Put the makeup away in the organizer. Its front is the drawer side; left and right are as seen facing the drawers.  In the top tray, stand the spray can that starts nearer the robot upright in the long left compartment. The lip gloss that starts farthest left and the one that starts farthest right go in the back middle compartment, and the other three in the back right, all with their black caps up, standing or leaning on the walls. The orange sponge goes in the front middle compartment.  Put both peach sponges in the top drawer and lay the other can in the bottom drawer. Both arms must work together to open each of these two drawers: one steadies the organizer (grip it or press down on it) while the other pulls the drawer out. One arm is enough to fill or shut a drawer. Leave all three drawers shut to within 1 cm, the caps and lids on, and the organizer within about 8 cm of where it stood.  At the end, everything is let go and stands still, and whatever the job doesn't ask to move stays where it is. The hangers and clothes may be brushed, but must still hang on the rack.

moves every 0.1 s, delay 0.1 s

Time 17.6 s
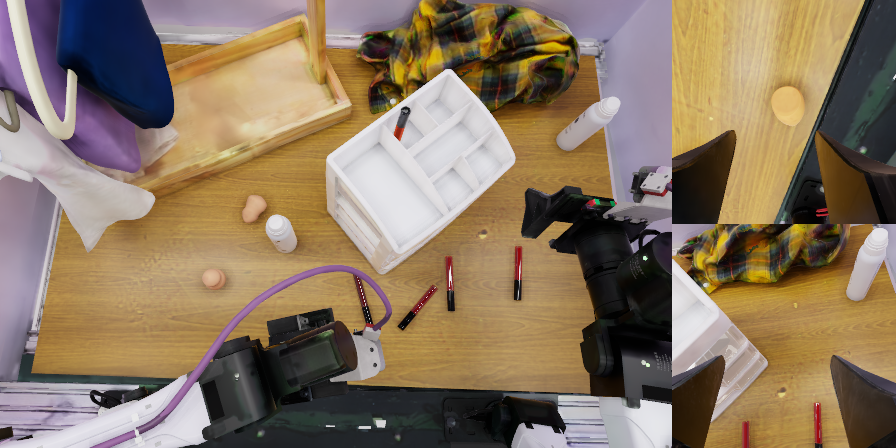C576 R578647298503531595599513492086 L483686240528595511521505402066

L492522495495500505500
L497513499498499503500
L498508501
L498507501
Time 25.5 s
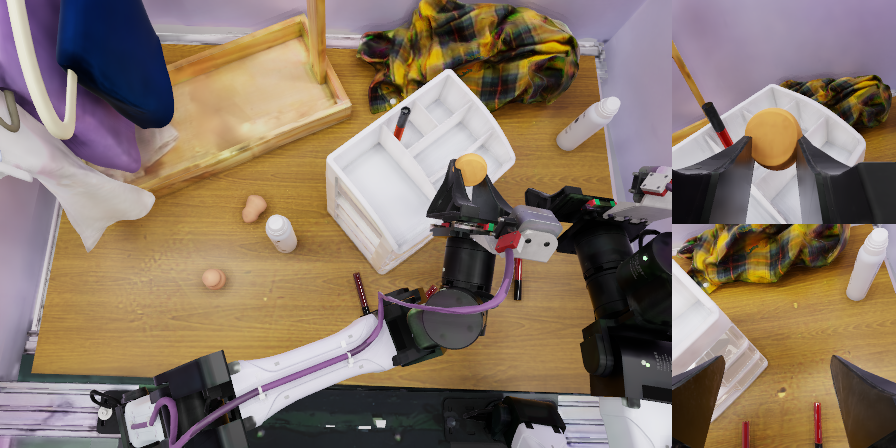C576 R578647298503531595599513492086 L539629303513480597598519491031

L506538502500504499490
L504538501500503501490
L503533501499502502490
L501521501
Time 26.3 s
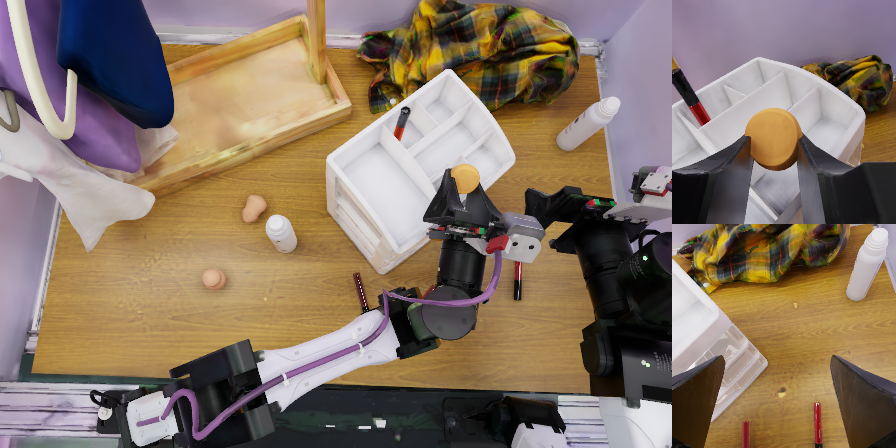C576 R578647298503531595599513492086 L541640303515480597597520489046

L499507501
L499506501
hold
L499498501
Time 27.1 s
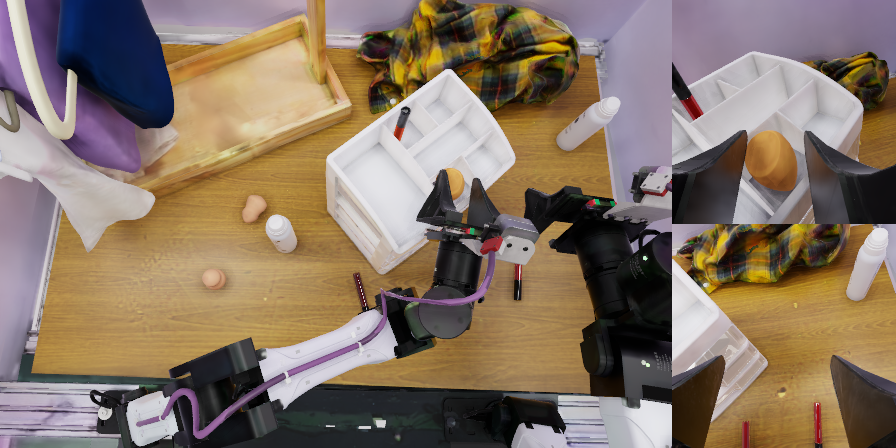C576 R578647298503531595599513492086 L541643304517481597597520487047

L498496500
L498497500
L498497500
L498497500
L498497500
L498497500
L498496500
L499496500
L499497500
L498493499499499502500
L498490497498499504500
L494477490495498503500
L490464483493497500500
L479464465487496496506
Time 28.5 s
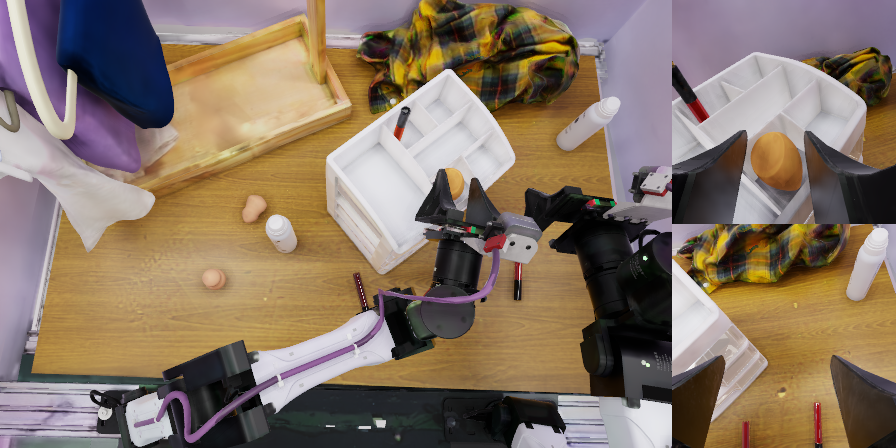C576 R578647298503531595599513492086 L539639303516485598596524488047

L470469451483495493506
L463490433480497492512
L458517423478499493508
L457552428477499496514
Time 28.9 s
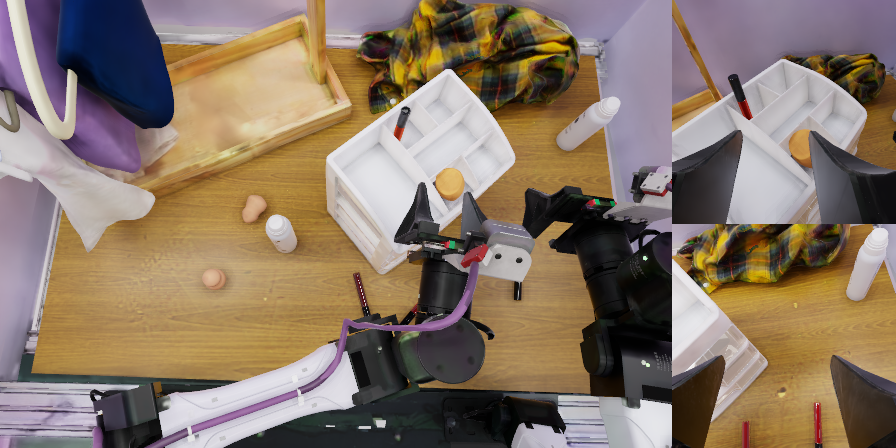C576 R578647298503531595599513492086 L527625287515497599599509486060

L458573436477498498509
L455587451479494500514
L449590462482490501508
L442587476486485500505
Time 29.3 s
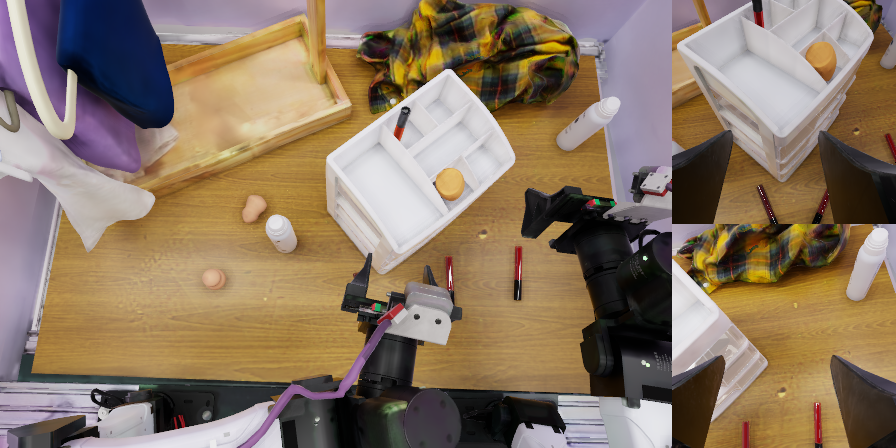C576 R578647298503531595599513492086 L514644270516519597599501483076

L436580486489482499500
L435570496493479498500
L435563504496478498500
L440554517499480499500
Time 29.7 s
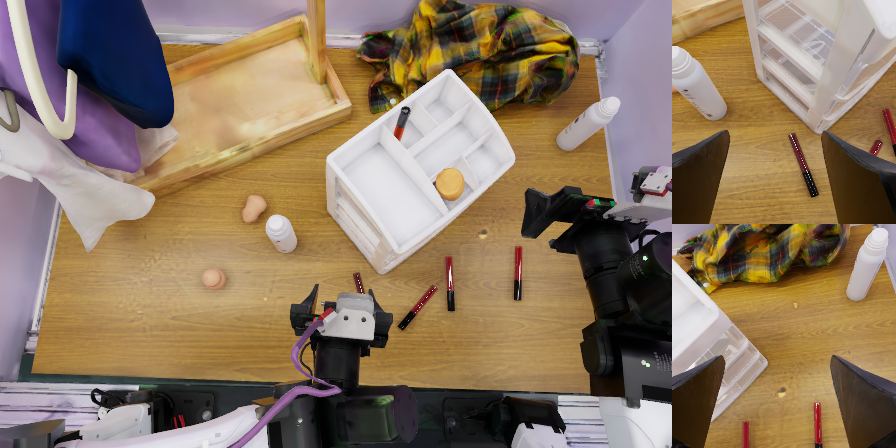C576 R578647298503531595599513492086 L496668266502532595600498499076

L444548527500483501500
L455534532502487502500
L469522533503491501500
L484511526503496501500
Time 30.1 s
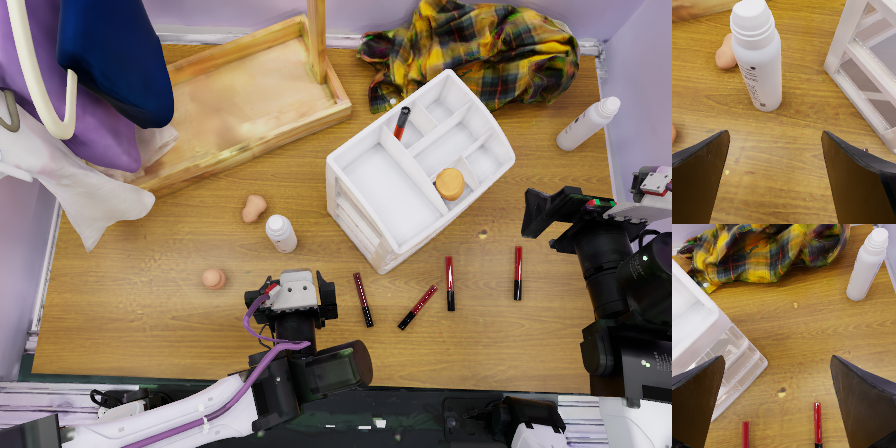C576 R578647298503531595599513492086 L477682275484534593599500517076

L491507518503498503500
L499502509502500503500
L502501504502501503500
L501502502501501504500
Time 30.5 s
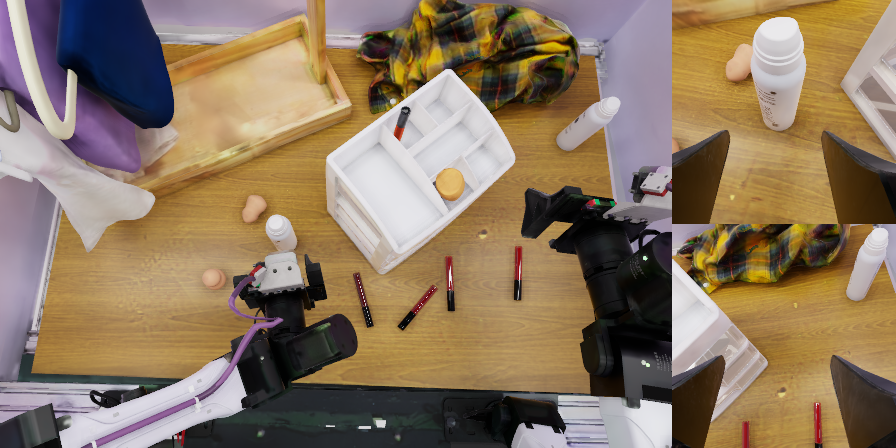C576 R578647298503531595599513492086 L474683279482533593598499519076

L500503501501500504500
L499503501501500505500
L499503500501500505500
L499503500501500504500
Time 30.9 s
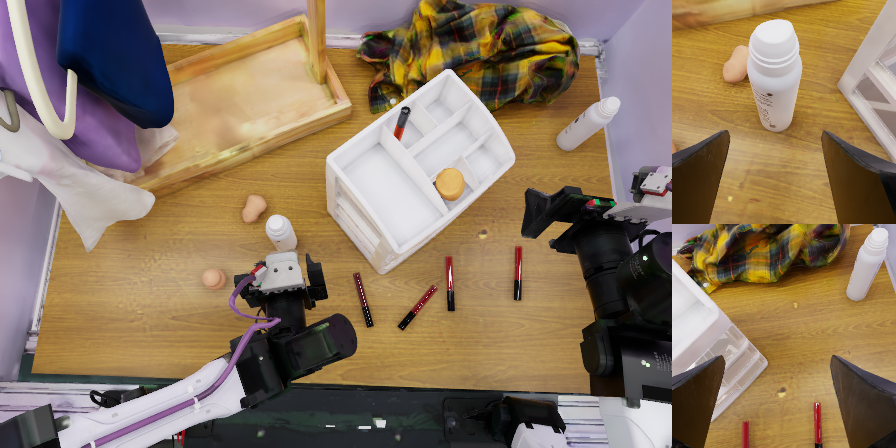C576 R578647298503531595599513492086 L475683280483532593598499518076

L498504500501499504500
L498504500501499504500
L498503500501499503500
hold
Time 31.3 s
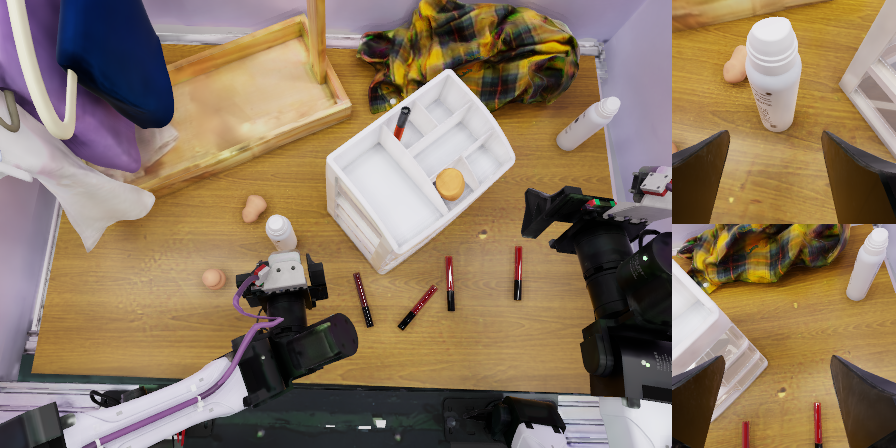C576 R578647298503531595599513492086 L474684280482532593598502518076

hold
hold
hold
hold
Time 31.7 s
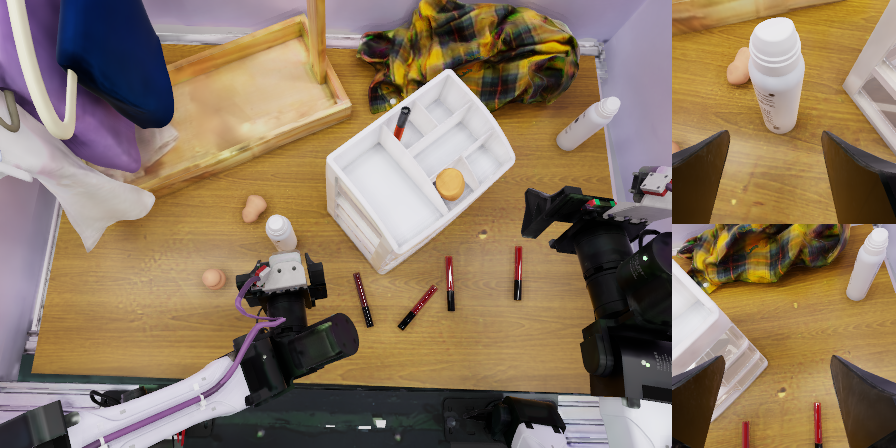C576 R578647298503531595599513492086 L474683280481531593598502519076

L505499505500502499500
L509498511501503498500
L508501523501504497500
L505504533500504497500
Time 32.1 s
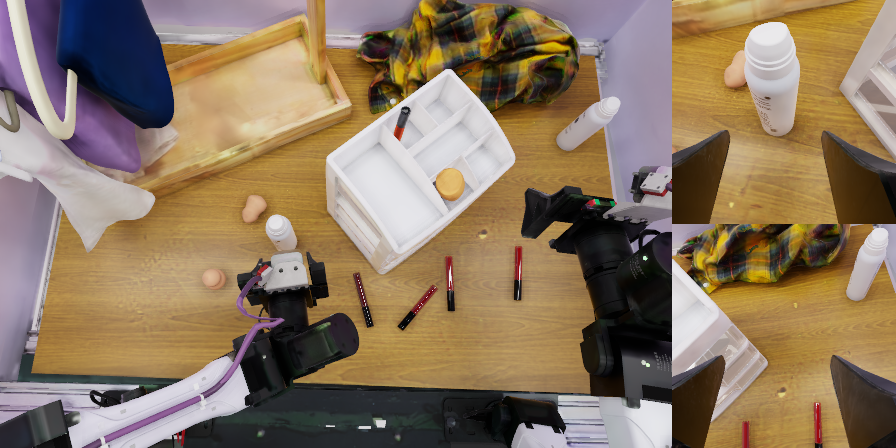C576 R578647298503531595599513492086 L475683282482529594598502518076

L499510538498503498500
L499512537498503499500
L501511529498503499500
L501510521498503499500
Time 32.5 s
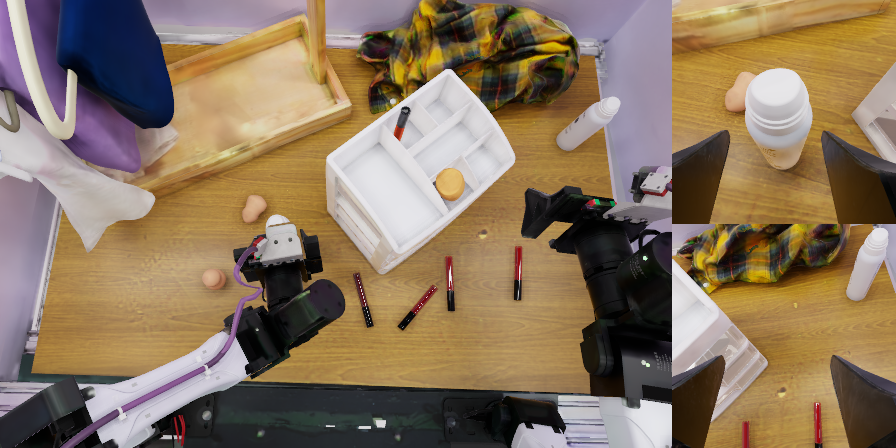C576 R578647298503531595599513492086 L471686293478529593598504522076

L505506512498504498500
L507503507498504497500
L508502504498504497460
L507502503498504497460
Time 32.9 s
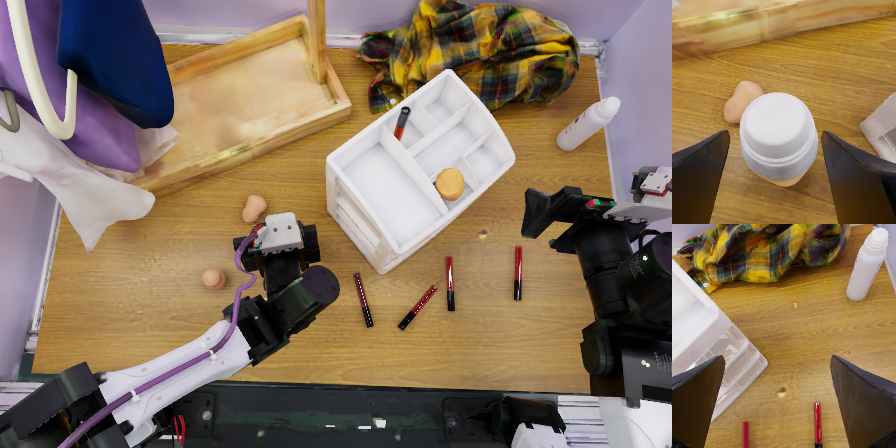C576 R578647298503531595599513492086 L470687295478529593598505522064

L507502503498504497466
L506503502498503498488
L505503502498503498488
L505503501498503498488
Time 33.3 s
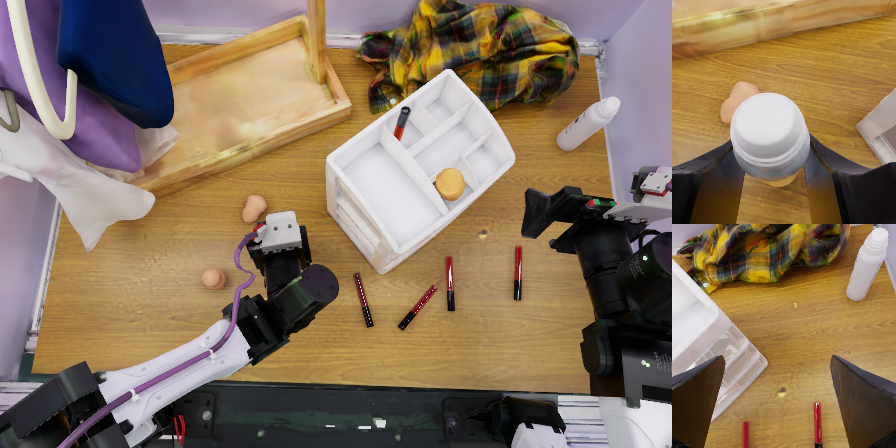C576 R578647298503531595599513492086 L471687296479530593598503521042

L505502501498502498490
L504502500
L503502499
L503502500
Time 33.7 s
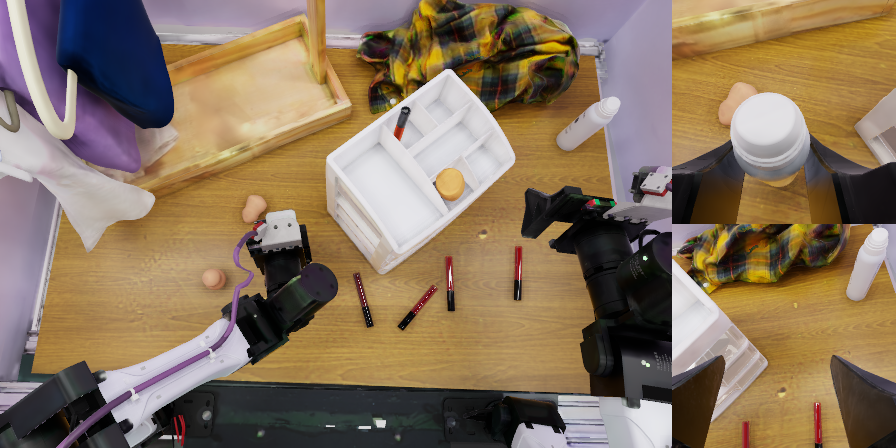C576 R578647298503531595599513492086 L471687296480530593598503520042

L503502499
L503502499
L503502499
L502502499
L502502499
L502502499
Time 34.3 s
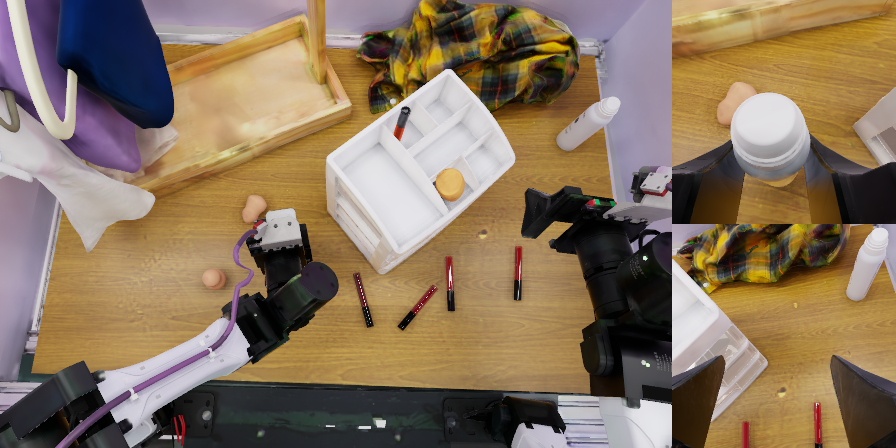C576 R578647298503531595599513492086 L471687296480531593598502520042

L501502499
L501502499
L501502499
L501502499
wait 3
L498498497498501503490
L496496495496501506490
L499480495493505507490
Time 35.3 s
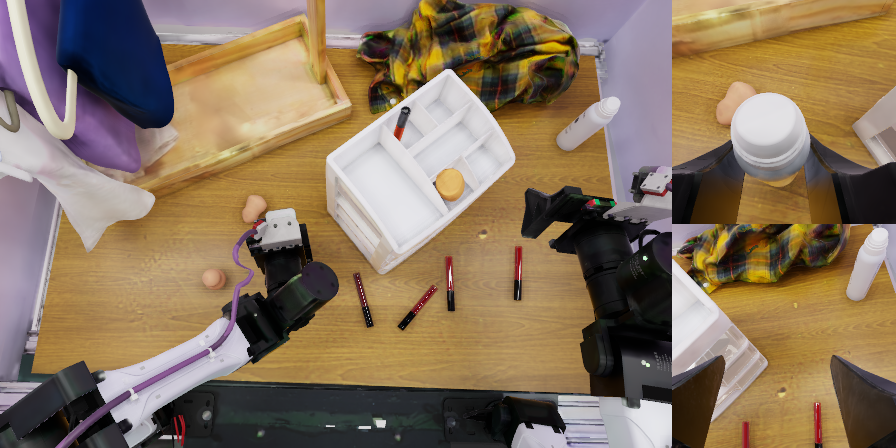C576 R578647298503531595599513492086 L472687296481531593598503520042

L501465495492508508490
L508441498492514507490
L515418503495517504490
L521399507499521501490
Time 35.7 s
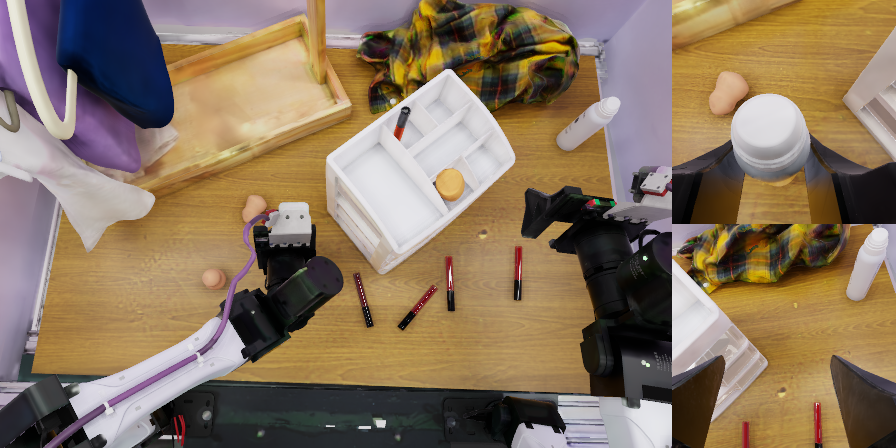C576 R578647298503531595599513492086 L477682293494546589600509502042

L519393507502523499490
L514397501503526500490
L511400496504528501490
L513398492507530499490
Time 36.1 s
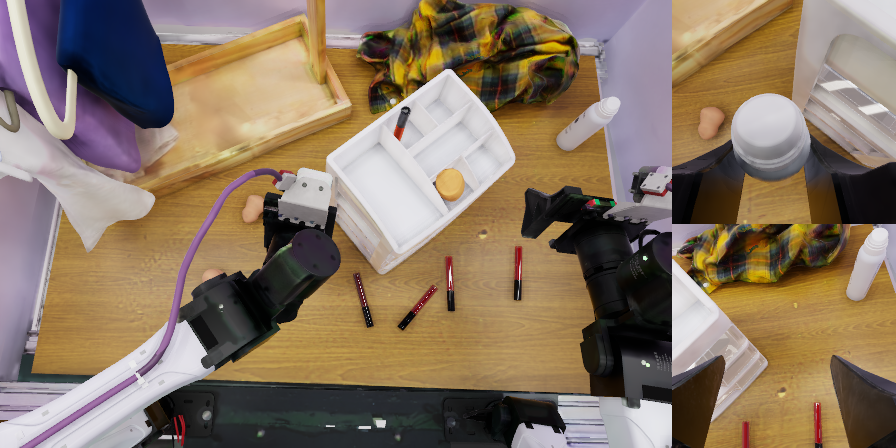C576 R578647298503531595599513492086 L488656294521551583596503474042

L515394491511532497490
L517393494515531494490
L519392498519529491490
L520408511519520491490
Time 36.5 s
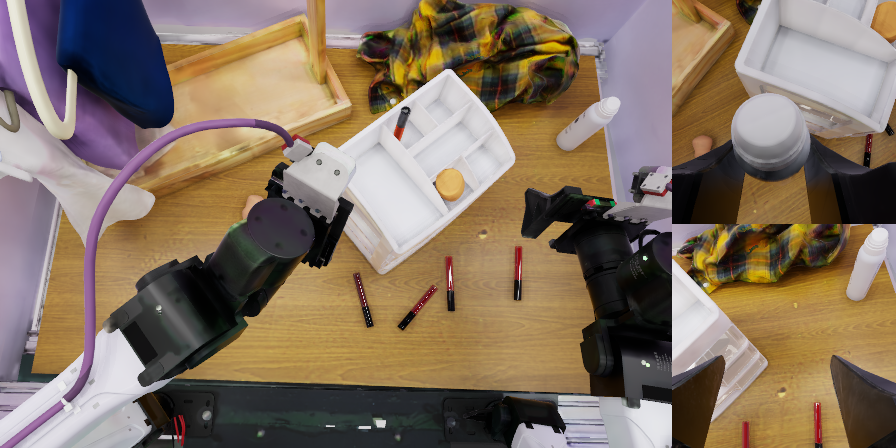C576 R578647298503531595599513492086 L496630290551547572582498443042

L522429524518513492490
L518459529514505496490
L511476529512500498490
L500474521512497498490
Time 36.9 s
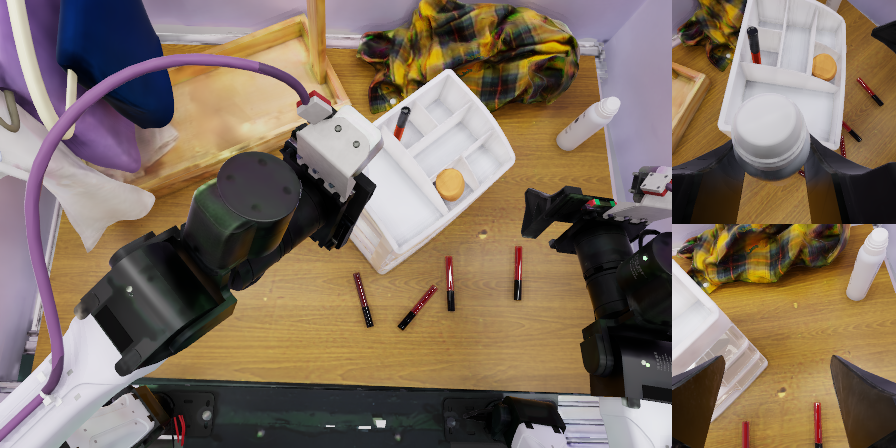C576 R578647298503531595599513492086 L505623294563543565573496432042

L494463517514495496490
L490454515516494494490
L489454515517494494490
L489457515516493494490
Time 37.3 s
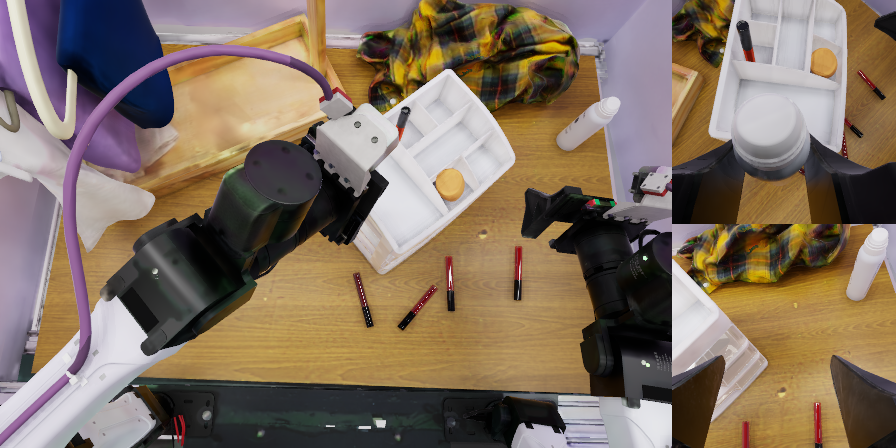C576 R578647298503531595599513492086 L507624295563545563572496430042

L489458515516493494490
L490458514515493494490
L491461512514494493490
L493465510512495493490
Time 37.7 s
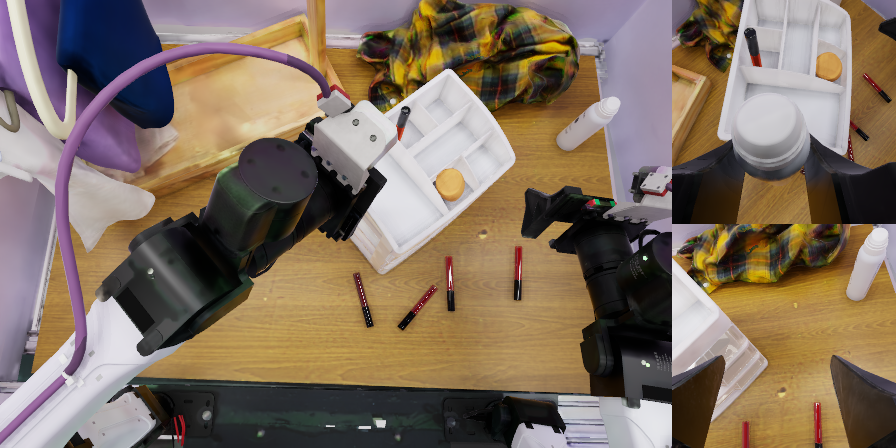C576 R578647298503531595599513492086 L505620297563540567573500432042

L496474506508496494490
L499487503504498497490
L502499502
L504507501
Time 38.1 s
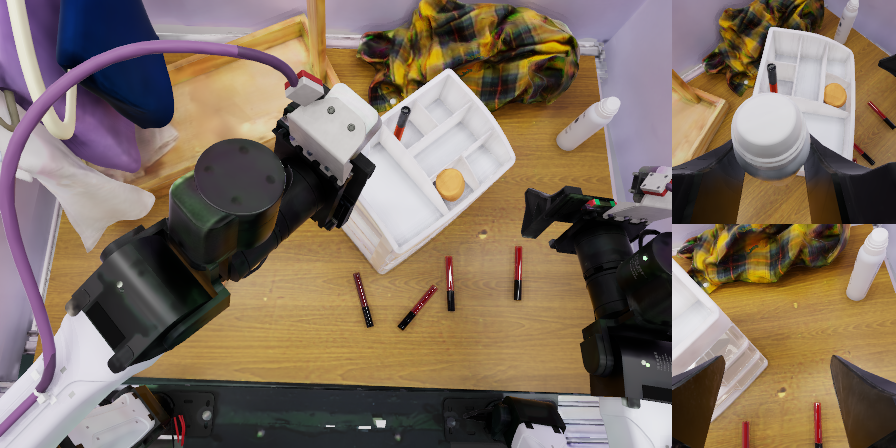C576 R578647298503531595599513492086 L503611299562530573576502435042

L504509500
L504509500
L504509500
L503509500
L503509500
L503509500
L503508500
L502506499
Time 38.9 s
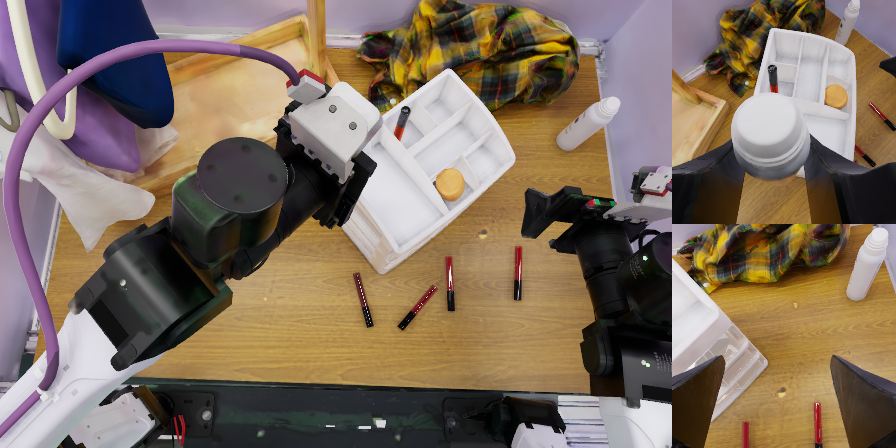C576 R578647298503531595599513492086 L504613299562531572576502435042

L500504498
L499502498
L499502498
L499502498
L499501499
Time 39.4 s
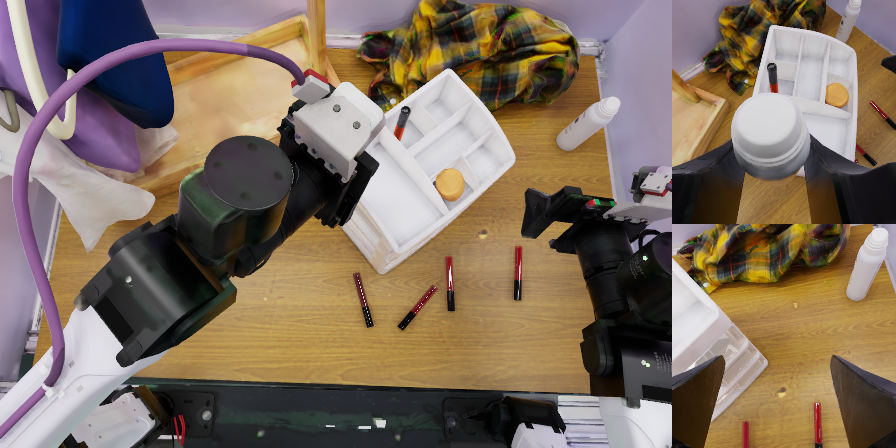C576 R578647298503531595599513492086 L504613299562532572576502435042

hold
hold
hold
hold
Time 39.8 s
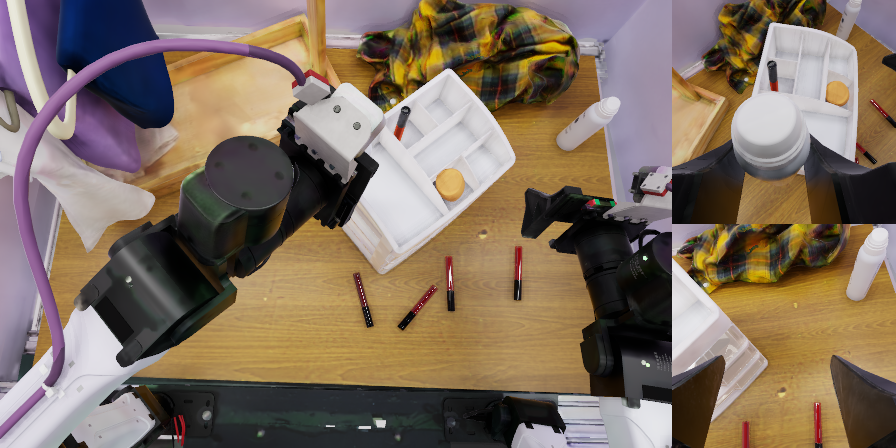C576 R578647298503531595599513492086 L504614299561532572576502435042

hold
L504500503
L508500507
L518500518
L528498529
L531499533502501497490
L529502531503501495490
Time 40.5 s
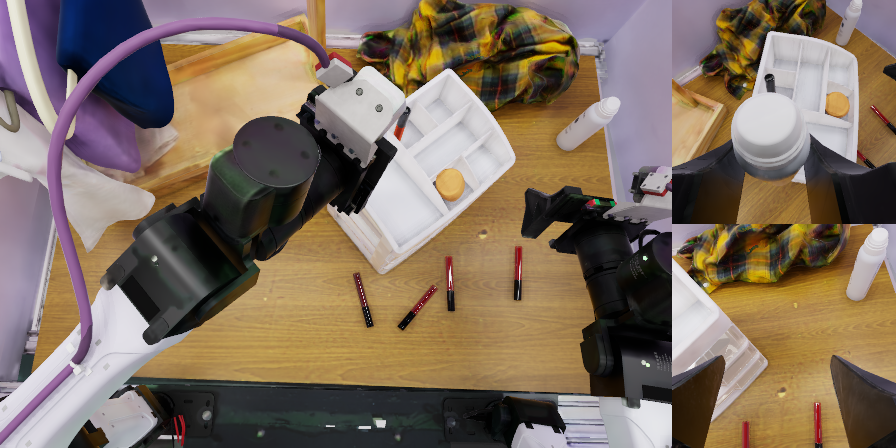C576 R578647298503531595599513492086 L511614306562533572575502434042

L517516520504501495490
L509520514505500494490
L502530509504499495490
L497531504503499497490
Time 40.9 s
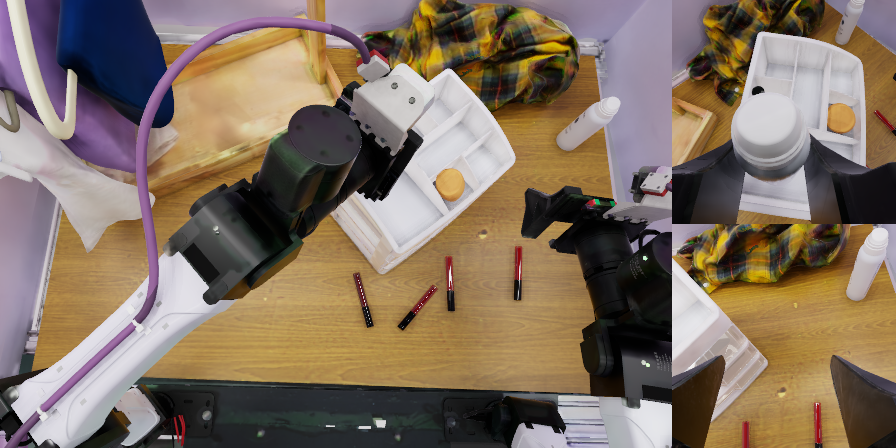C576 R578647298503531595599513492086 L516630309562537569574502433042

L496511502505499495490
L495495502507499493490
L495493502505499495490
L495496502503499496490
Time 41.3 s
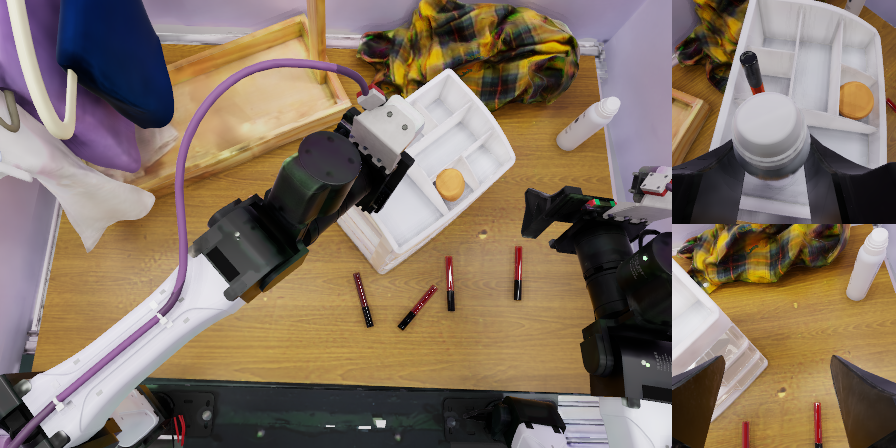C576 R578647298503531595599513492086 L515637309562535570574502433042

L496496503502499497490
L495496502502499498490
L495496501502499498523
L494496501501499498523
